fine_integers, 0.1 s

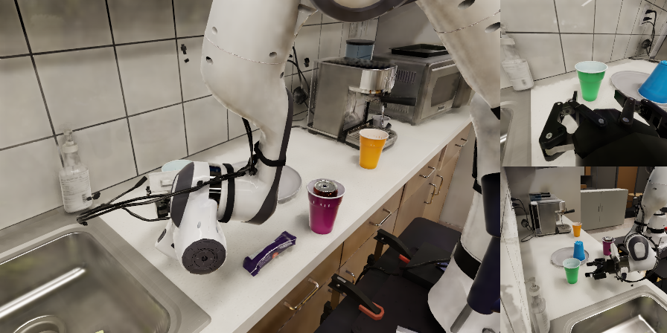R 619 134 205, 84 -49 -24, -50 -86 1, 86. Camera 5 545 654, 61 -65 -46, -73 -69 0
61921,13390,20548,21689,-5784,16953,8628

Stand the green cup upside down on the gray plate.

62455,13557,20032,21829,-5793,16955,8656
